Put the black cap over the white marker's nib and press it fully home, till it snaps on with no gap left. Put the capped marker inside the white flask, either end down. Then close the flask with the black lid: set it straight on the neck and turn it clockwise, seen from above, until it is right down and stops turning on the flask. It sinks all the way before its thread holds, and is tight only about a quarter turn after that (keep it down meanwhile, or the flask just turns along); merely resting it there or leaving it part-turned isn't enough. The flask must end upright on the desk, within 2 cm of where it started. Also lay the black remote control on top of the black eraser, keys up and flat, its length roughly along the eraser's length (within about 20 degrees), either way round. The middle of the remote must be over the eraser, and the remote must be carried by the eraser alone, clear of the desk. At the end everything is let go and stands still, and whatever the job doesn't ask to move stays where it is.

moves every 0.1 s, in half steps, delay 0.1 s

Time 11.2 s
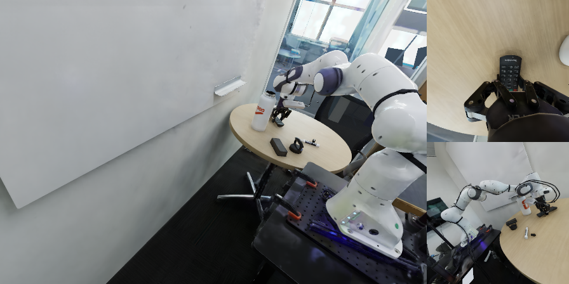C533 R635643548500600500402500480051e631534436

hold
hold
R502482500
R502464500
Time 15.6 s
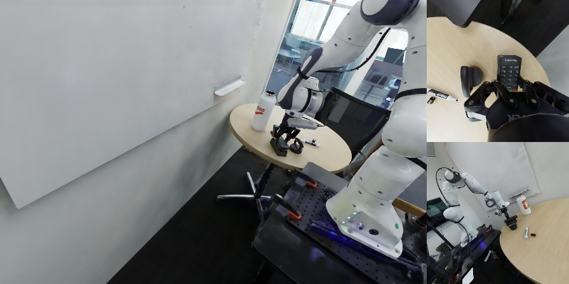C533 R616635469500600499401500489051e620476404

R511508481
R511502481
R511502481
R511502481
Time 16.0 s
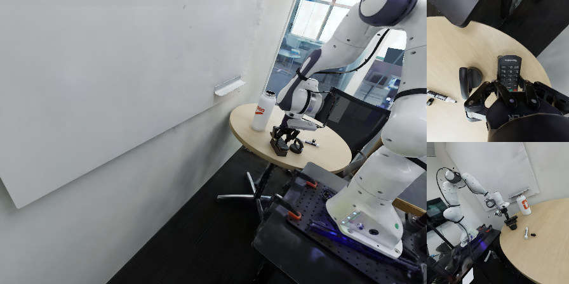C533 R616636468500600499401500489051e620477404

R513502482
R511500481
R509500483
R504498486
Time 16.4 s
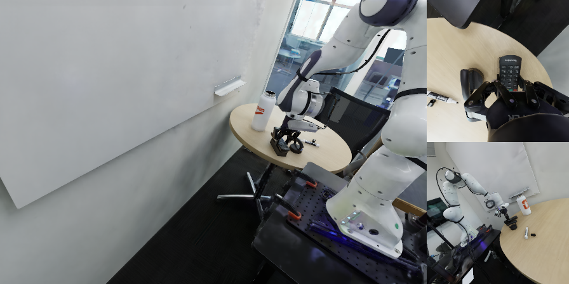C533 R617637467500600501401500490051e620477404

R502496490
R501494492
R501494494
R498496498
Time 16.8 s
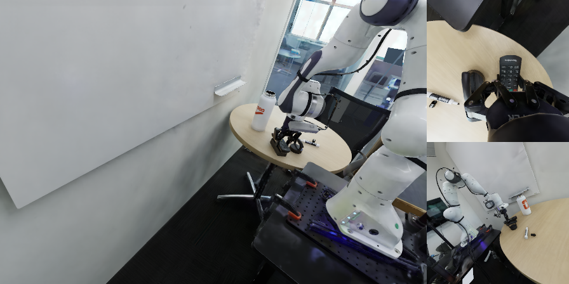C533 R618637466500600501401500490051e620476404

R498496500
R498496502
R497496504
R497498504
R497498504
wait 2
R498498502498500500515
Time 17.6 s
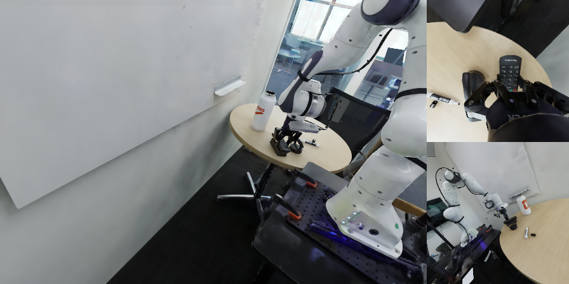C533 R617636466500600501401500490051e620476404

R498500502498500500515
R500500502498500500515
R500500502500500500508
hold
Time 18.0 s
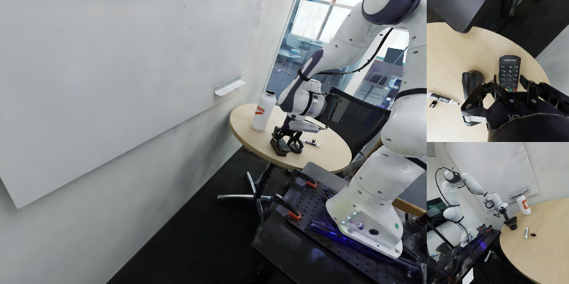C533 R617636466500600501401500490065e620475403

R502504502
R502504502
R502504502
R502504502
R502504502
R502504502
R502484500
R502464500
R506442503498498498500
R508422503498496498500
R515418506494490499500
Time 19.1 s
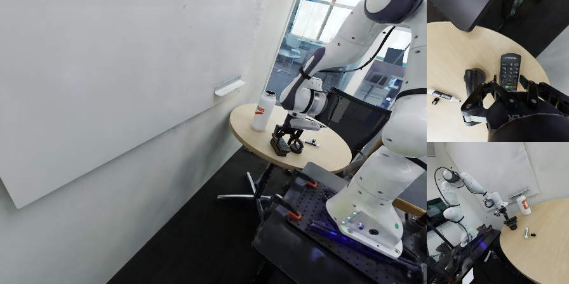C533 R618631467500600500401500488065e622473401

R523424510492484499500
R542442519486476498500
R556460529484466496500
R569476539481458493500
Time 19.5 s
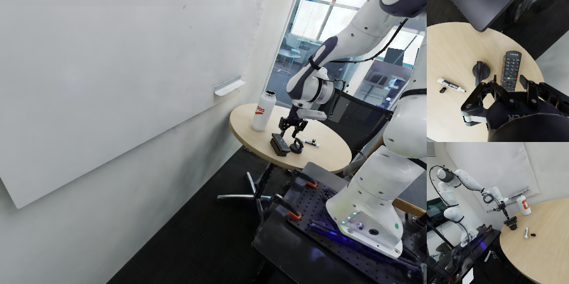C533 R623622470501600494403499477065e625470397

R578486546479454491500
R583496551479452489500
R585504556478450486500
R584510558478450484500
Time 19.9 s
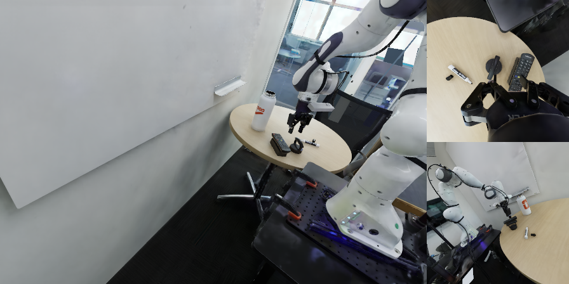C533 R634618476506599485411499455065e628471400

R584510560478448483500
R583510563481448481500
R583510563481448481500
R581514563483450479500
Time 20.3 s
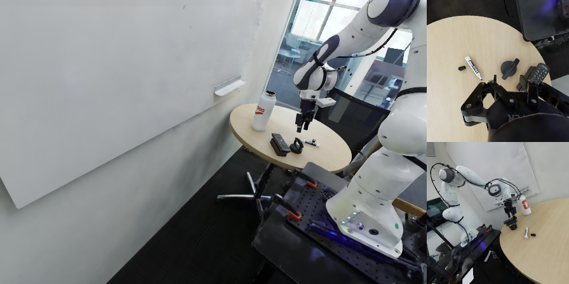C533 R647618483518596478425499434065e628476407

R581518563483450477500
R582526561485450477500
R580532561486448476500
R555528547489464482500
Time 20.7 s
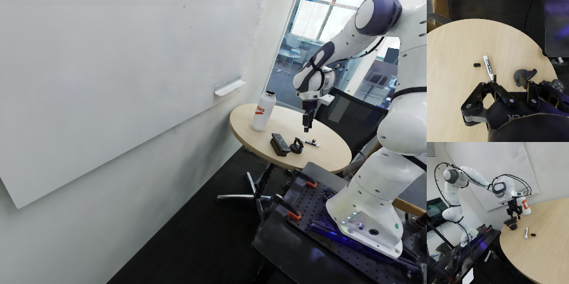C533 R659619490533592478444500417065e627482413

R546534542493468483500
R539536538494472485500
R539536538494472485500
R529538535498478490500
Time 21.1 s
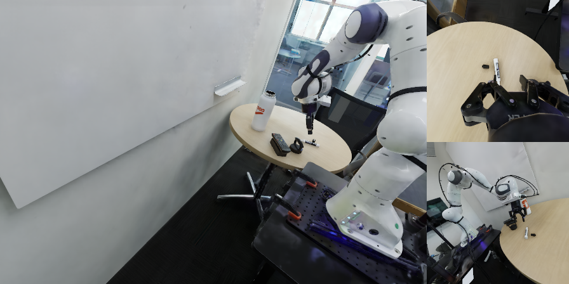C533 R665624493542588478456498410065e626488417

R521538534501482492500
R514536528503486494500
R510532526503490494500
R509528524505490495500
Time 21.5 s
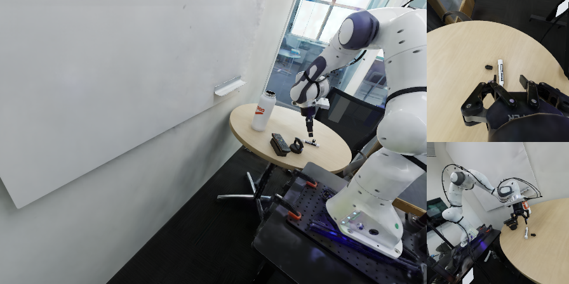C533 R668628495546586478461497408065e625492420

R508526526505490495500
R509526524505492497500
R507526523505492497500
R505520521505492497500
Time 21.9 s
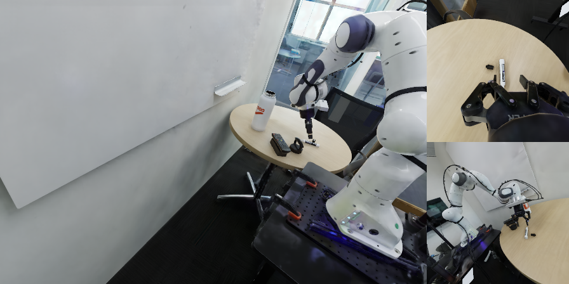C533 R669631496547586479463498407065e624494422

R503514521505494497500
R501510520504494499500
R501508520504494499500
R501506518504496499500
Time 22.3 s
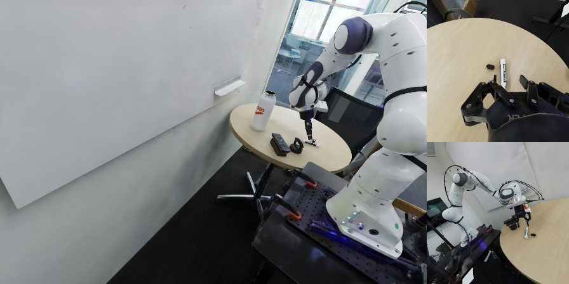C533 R669632496547586480464498407065e624495422

R502508516504496499500
R500508514504496499500
R500506510
R501504504
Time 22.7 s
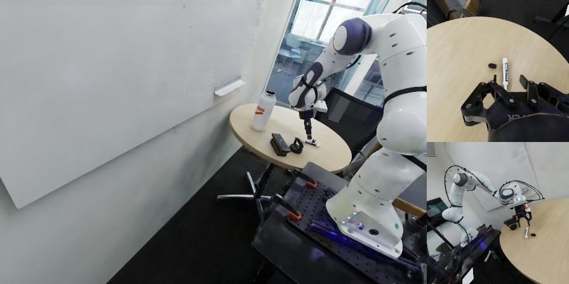C533 R669633498548586482466499406065e624496423

hold
hold
hold
hold
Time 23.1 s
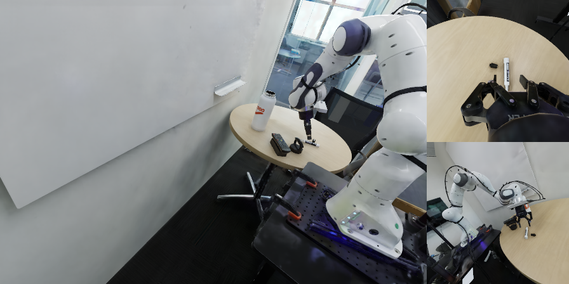C533 R669633498548586482466500406065e624496423

hold
hold
hold
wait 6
R500512498500500500475
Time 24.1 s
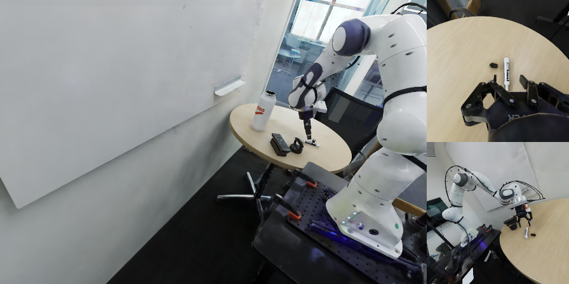C533 R669633498548586482466500406065e624496423

R500524498500500500475
R500526500500500500478
R500532500500500500488
R498532502
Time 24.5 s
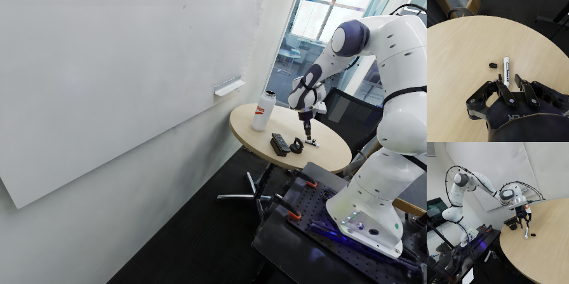C533 R670635498549586482466500406039e624497423

R497530504
R497526506
R497526506
R495526505
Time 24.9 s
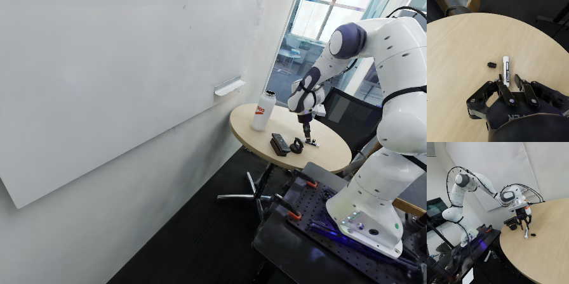C533 R670638497549585482466500406039e623499424

R495526505
R495522507
R495516507
R495512509
